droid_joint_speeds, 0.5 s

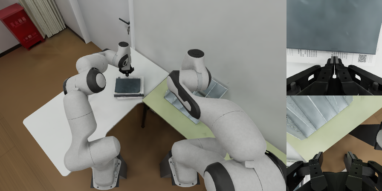R joints 4 -39 2 -152 1 111 43, 332 -216 348, -2 -1 -100, -99 -13 3, 50. L joints 17 51 -34 -88 33 128 104, 688 131 86, -1 0 -100, -5 100 0, 1. Camera -141 27 1154, 50 -2 -86, -3 -100 1

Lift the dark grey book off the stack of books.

[0.00, 0.00, 0.00, 0.00, 0.00, 0.00, 0.00, 0.41, -0.02, 0.05, 0.02, 0.02, 0.03, 0.03, -0.02, 1.00]
